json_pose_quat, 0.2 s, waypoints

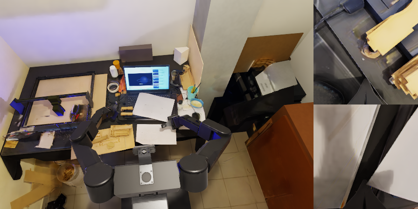R 476 -180 21, 42 22 -88, 85 23 47, 0. L 595 234 18, 36 -30 -88, -67 -74 -2, 0. Camera -161 -49 1335, 52 -3 -85, -9 -100 -3
{"right": {"position": [0.476, -0.180, 0.021], "rotation": [0.106, 0.578, 0.778, 0.221], "gripper": 0.000}, "left": {"position": [0.595, 0.234, 0.018], "rotation": [0.076, 0.905, -0.350, 0.230], "gripper": 0.000}}

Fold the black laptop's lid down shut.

{"right": {"position": [0.475, -0.184, 0.023], "rotation": [0.109, 0.579, 0.778, 0.220]}, "left": {"position": [0.595, 0.216, 0.023], "rotation": [0.094, 0.896, -0.362, 0.238]}}
